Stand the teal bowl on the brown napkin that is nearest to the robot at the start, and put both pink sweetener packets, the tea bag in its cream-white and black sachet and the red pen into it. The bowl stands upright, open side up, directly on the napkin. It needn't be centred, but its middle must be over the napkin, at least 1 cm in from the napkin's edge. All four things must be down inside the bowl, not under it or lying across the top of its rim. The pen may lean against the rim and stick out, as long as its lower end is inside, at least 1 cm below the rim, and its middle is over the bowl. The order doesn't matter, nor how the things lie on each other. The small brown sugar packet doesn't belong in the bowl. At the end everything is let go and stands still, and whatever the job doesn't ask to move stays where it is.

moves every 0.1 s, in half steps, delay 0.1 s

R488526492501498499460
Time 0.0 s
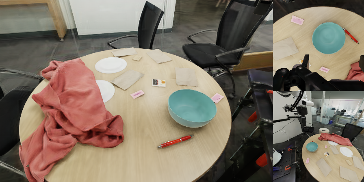C541 R568521344496600502447499415088e683430307

R477554484503496497460
R475556483504496496460
R471570478505496494469
R465576476505498494478
R461582475505498494488
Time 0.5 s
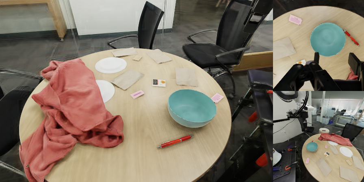C541 R565529342497600503450502414051e677428308

R470566480504498496500
R468568481505498494500
R465572482507498495500
R462580479508496494500
R470566483507496495500
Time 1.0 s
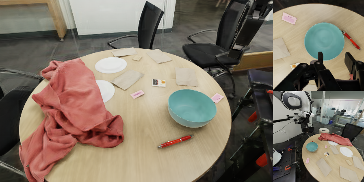C541 R559543338500600506452505413044e665424312

R467570483507496495500
R463572484507498495500
R458580483508498494500
R463564487507498495500
R460568487505498494500
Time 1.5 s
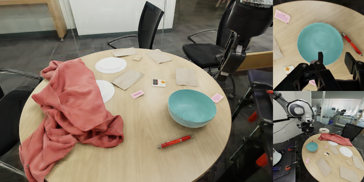C541 R555556333502599510455510411044e650423316

R456572489505498494500
R453582486507496495500
R457568487
R457574485504498496500
R456576486
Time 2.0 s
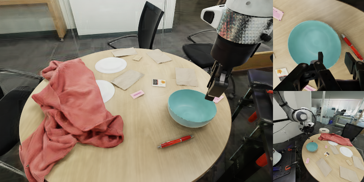C541 R550569330505599514458515410044e633424322

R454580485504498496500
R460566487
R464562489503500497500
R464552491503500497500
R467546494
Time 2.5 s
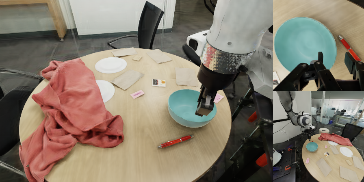C541 R546582327508598516460518410044e618430328

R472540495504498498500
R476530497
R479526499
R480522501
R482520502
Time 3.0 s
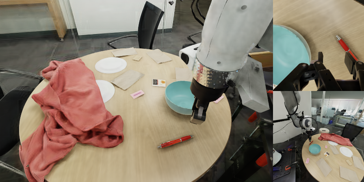C541 R543588326509598517462519410044e610434331

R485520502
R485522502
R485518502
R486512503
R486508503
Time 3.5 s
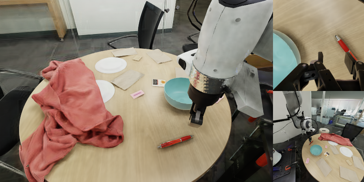C541 R542592326509598517462519410044e607436331

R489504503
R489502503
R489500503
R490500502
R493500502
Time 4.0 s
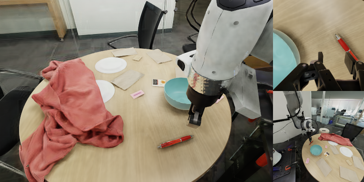C541 R541592326509598518462520410044e606436332

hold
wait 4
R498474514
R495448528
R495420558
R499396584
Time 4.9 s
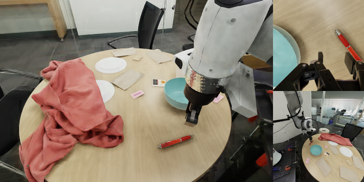C541 R539590328507598518461519410044e607436332

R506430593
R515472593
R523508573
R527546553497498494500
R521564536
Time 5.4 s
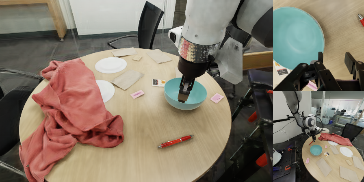C541 R538583344507598519460520411044e613433334

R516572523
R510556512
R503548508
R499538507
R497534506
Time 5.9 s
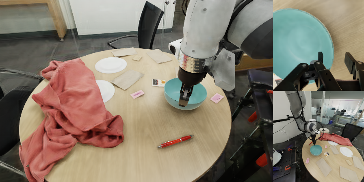C541 R541593348508598518461520410044e607437338

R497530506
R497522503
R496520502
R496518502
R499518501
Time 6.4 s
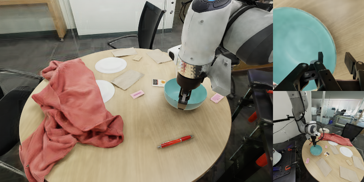C541 R541598349508598518461520410044e603440340

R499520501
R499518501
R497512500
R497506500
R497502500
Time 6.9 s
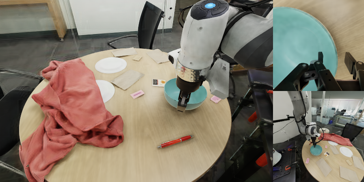C541 R541601350509598518461520410044e601442341

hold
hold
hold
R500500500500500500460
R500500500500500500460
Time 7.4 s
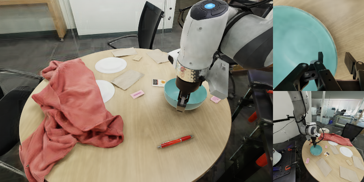C541 R541601350508598518461520410043e601442341

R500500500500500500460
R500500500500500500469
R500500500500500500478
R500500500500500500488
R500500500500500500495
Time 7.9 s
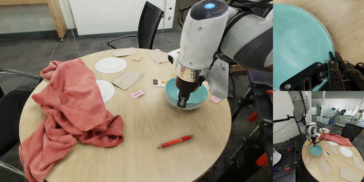C541 R541601350508598518461520410006e601442341

R500500500500500500495
R505480510500500500495
R508462521
R513456533
R519454542
R526456540
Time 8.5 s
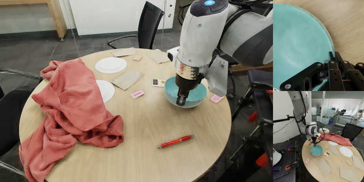C541 R540600352507598518461520410005e602442341

R530462533
R529466524
R528470517
R526470516
R526472516
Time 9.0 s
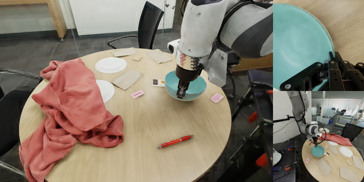C541 R541596358506598519460520410005e605440342

R526472516
R526474513
R523476508
R521476503
R521478501
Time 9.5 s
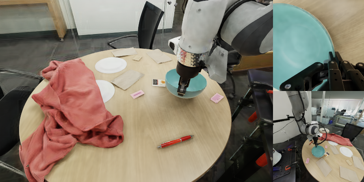C541 R542595360506598519461520410005e606439343

R521478501
R521480501
R518480501
R513484501
R507490498
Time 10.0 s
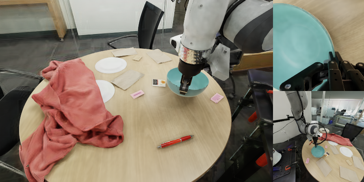C541 R544593361507598518461519410005e608437342

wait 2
R497506500
R496506502
R496506502
R496506502
R496506502
R496506502
R496506502
R496506502
R494504500
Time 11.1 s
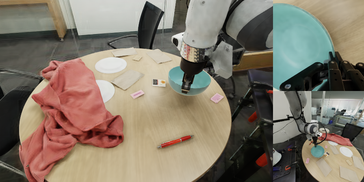C541 R545592360508598518461520410005e610436342

R494502500
R494502500
R496500502
hold
hold
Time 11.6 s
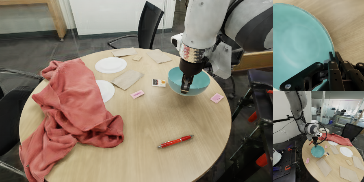C541 R544593361508598518461519410005e609437342

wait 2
R506488520
R511476541
R518478569
R526482587
R529488592
R530498591
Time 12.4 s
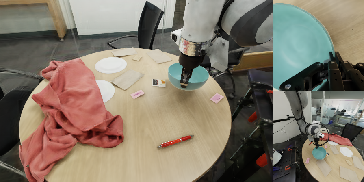C541 R547592370509598518461520410005e611437345

R526506587
R523512584
R512514558
R509520552
R506524546
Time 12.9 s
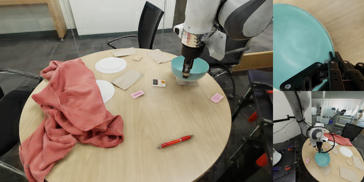C541 R552592386510598518460520411005e613438350

R506524546
R504520537
R503520532
R500518527503496503495
R499518524503496503495
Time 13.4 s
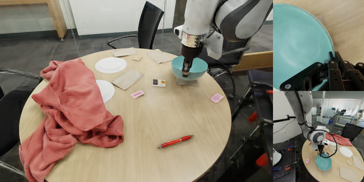C541 R555596393510598517460520411005e611440353

R499516521502496504495
R498514517
R498514514
R498516514
R498518514
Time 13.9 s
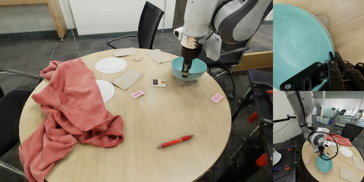C541 R555598395509598517460520411005e610442355

R498516511
R496510510
R496506507
R496504504
R496504504
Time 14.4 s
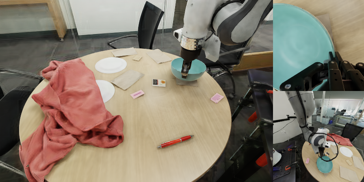C541 R555600396509598517460519410005e609443356

R496504504503496503531
R497506503501498501531
R499504501501500501530
R499504499500500500520
R497502497500502500511
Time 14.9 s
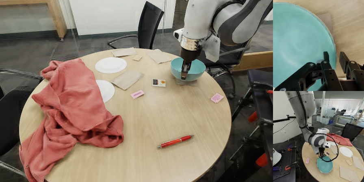C541 R555601397508598518462520410030e609444357

hold
hold
hold
hold
hold
